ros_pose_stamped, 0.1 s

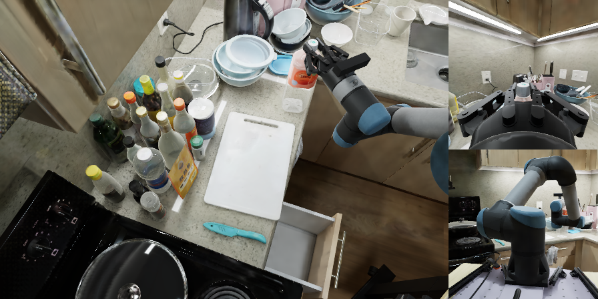R 835 -193 294, 97 -26 3, -26 -97 0, 30. Camera 495 427 901, 36 -29 -88, -64 -76 -1
pose: {position: {x: 0.8349, y: -0.1933, z: 0.2940}, orientation: {x: 0.690, y: -0.089, z: 0.712, w: 0.095}}
gripper: {position: 0.0301}

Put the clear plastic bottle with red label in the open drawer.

pose: {position: {x: 0.8349, y: -0.1933, z: 0.3007}, orientation: {x: 0.689, y: -0.089, z: 0.713, w: 0.095}}
gripper: {position: 0.0000}
